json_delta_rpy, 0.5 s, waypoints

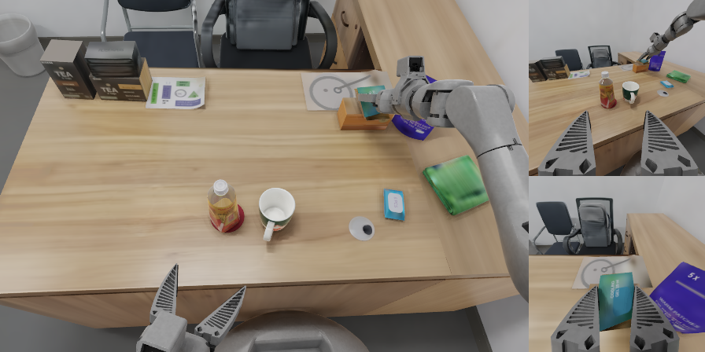R 823 -247 118, 72 0 -70, -1 -100 0, 78. L 316 206 169, 80 -29 -53, -34 -94 0, 119. Camera 183 145 773, 51 -8 -86, -6 -100 6

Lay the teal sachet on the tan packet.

{"right": {"position": {"x": 0.5, "y": 1.6, "z": 0.1}, "rotation": {"roll": 0.0, "pitch": -0.1, "yaw": 0.2}, "grip": 0.98}, "left": {"position": {"x": 0.0, "y": 0.0, "z": -0.1}}}
